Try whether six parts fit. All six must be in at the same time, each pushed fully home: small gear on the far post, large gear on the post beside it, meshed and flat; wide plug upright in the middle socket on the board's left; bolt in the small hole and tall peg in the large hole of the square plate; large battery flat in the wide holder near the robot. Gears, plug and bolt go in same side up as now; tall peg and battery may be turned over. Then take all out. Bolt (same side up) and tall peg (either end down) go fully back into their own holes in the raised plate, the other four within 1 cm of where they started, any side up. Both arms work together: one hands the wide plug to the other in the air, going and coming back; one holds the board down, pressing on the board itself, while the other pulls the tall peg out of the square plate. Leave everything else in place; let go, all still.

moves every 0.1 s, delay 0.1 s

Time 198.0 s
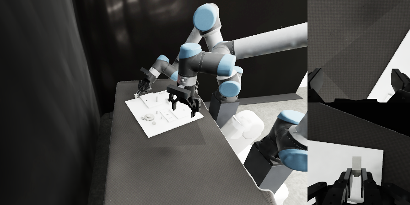C536 R473660500439568459444500583011 L533627403501600500420501560084

R498500503499504501490
R499501502
hold
hold
hold
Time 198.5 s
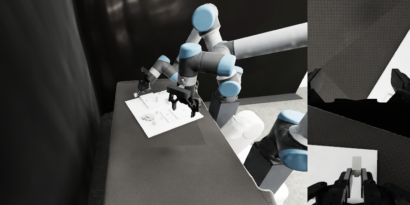C536 R472660501436567461448500586011 L533627403501600500420501560084

hold
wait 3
R500505500
R500510500
R500515500
R500518500
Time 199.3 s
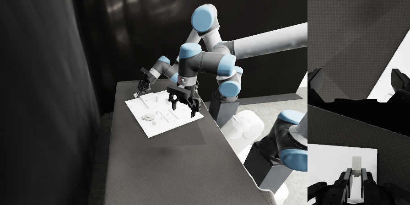C536 R472662501436567461448500586011 L533627403501600500420501560084

R500520500
R500520500
R500516500
R500512500
R499508500
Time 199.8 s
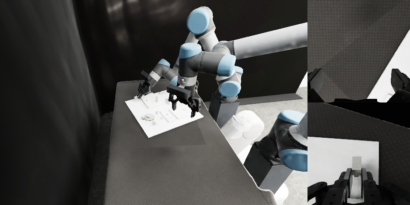C536 R472667501437567461448500586011 L533627403501600500420501560084

R499506500
R499505500
R499503500
R499502500
hold
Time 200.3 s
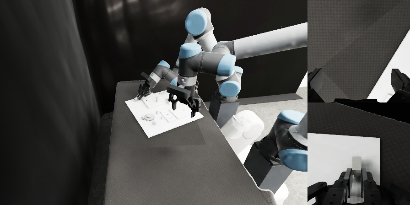C536 R472669501437567461448500586011 L533627403501600500420501560084

hold
R499500500500500500519
R499500500500500500519
R499500500500500500519
R500500500500500500519
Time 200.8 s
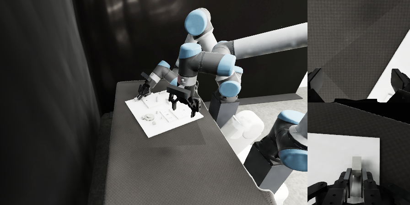C536 R472670501436567461448500586016 L533627403501600500420501560084

R500500500500500500510
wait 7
R500495500
R500491500
R500486500
R500483500
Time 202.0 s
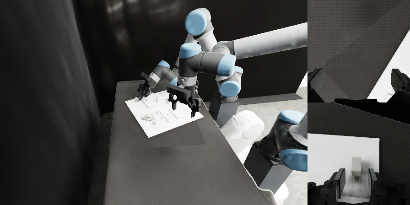C536 R472669501436567461448500586030 L533627403501600500420501560084

R500484500504501493500
R501486500509501486500
R501487501512502479500
R502488501515503475500
R502488501516503473500
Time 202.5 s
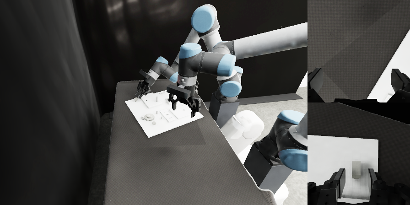C536 R472666501443575466449501586030 L533627403501600500420501560084

R503487501517503472500
R503487501517503471500
R503486501517503471500
R502488501513502478500
R501490500509501485500
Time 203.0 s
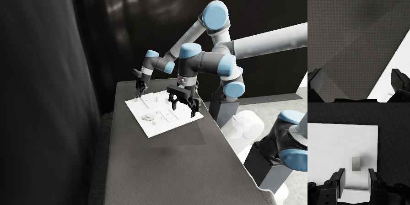C536 R473663502468593481453502588030 L533627403501600500420501560084

R501492500506501492500
R500494500503500496500
R499496500
R499496500
R499497500
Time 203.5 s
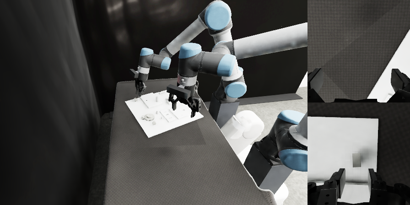C536 R473662502478597487453501588030 L533627403501600500420501560084

R499497500
hold
hold
hold
hold
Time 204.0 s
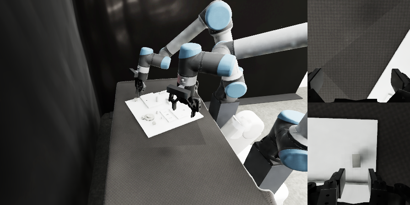C536 R473661502478597487453501588030 L533627403501600500420501560084

hold
R501502489500501499500
R503505460501501494500
R508508420504502488500
R517511382507502483500
R516510397506502485500
R525510383509502484500
R531509387511501485500
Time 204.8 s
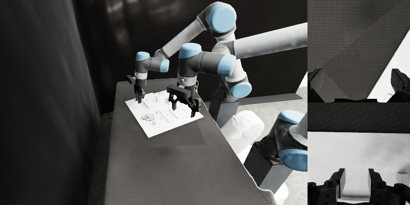C536 R475662479488599491455503589030 L533627403501600500420501560084

R531507401510501487500
R525506428508500491500
R517505455506500494500
R510504476503500497500
R506504489
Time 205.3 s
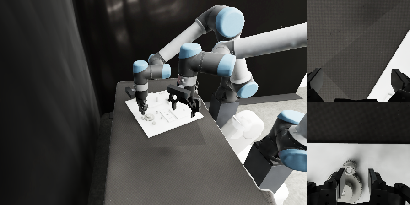C536 R482663453499600499456500590030 L533627403501600500420501560084

R503504495
R502504498
R501503500
R501502500
hold
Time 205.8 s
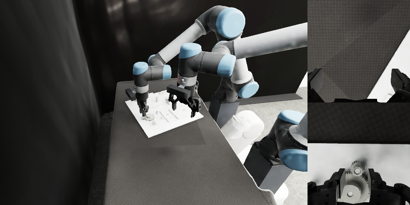C536 R483664451500600500456500590030 L533627403501600500420501560084

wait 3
R499503501
R500507501
R500510500
R500513500
R500512501
R501511501
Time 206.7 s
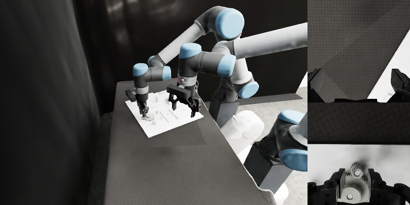C536 R483666451500600500456500590030 L533627403501600500420501560084

R501509501
R501508501
R501506501
R501505501
R501504501
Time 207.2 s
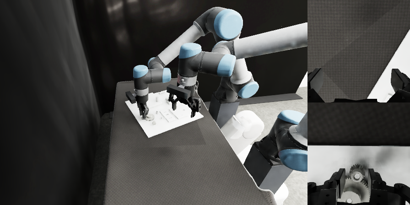C536 R483668451500600500456500590030 L533627403501600500420501560084

R501503501
R501502501500500500470
R501501501500500500470
R500500500500500500470
hold
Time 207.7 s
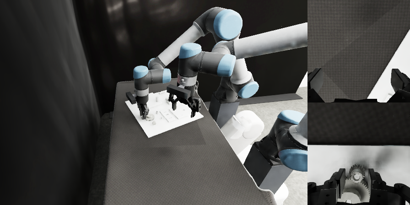C536 R483669451500600500456500590023 L533627403501600500420501560084

R500499500500500500484
R500499500500500500485
R500499500500500500485
R500499500500500500485
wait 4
R499499500
R499498499
R498498499
R497498499
R497497499
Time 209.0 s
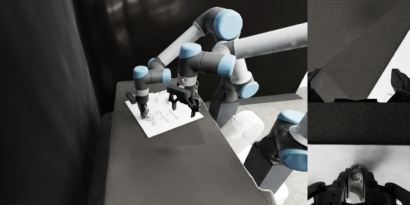C536 R483669451500600500456500590015 L533627403501600500420501560084

R498496499
R498495499
R499494499
R499493499
R498492499
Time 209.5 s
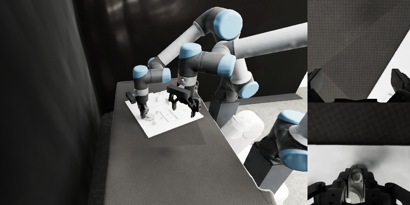C536 R483668451501600500456500590015 L533627403501600500420501560084

R498492499
R498492499
R498492499
R498492499
R498492499
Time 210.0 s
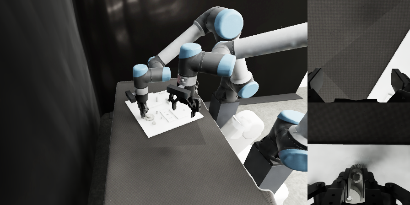C536 R483667451501600500456500590015 L533627403501600500420501560084

R498491499
R499491499
R499491499
R499488499
R498484499
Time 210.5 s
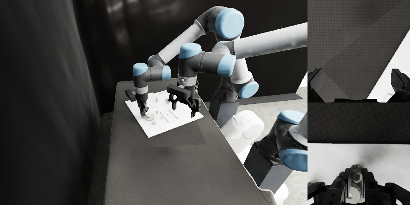C536 R483665451501600500456500590015 L533627403501600500420501560084

R498486499
R498488499
R498492499
R498494499
R499496499
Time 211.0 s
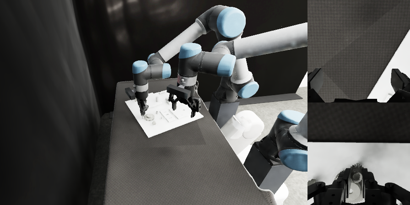C536 R483662451501600500456500590015 L533627403501600500420501560084

R499497499
R499498499
R499498500
hold
hold
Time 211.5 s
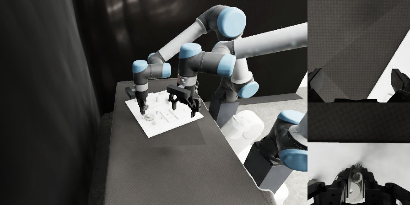C536 R483661451500600500456500590015 L533627403501600500420501560084

hold
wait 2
R498501525
R499501571
R501502594
R502502584
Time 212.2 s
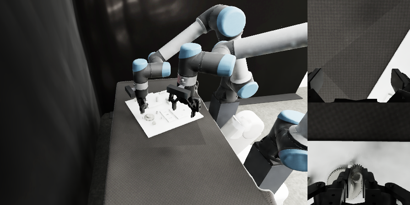C536 R482661457500600500456500590015 L533627403501600500420501560084

R503502560
R504502535
R503502518
R503502509
R502502504
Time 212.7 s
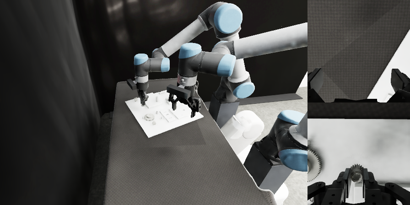C536 R482661474500600500456500590015 L533627403501600500420501560084

R502502502
R502502500
hold
hold
hold
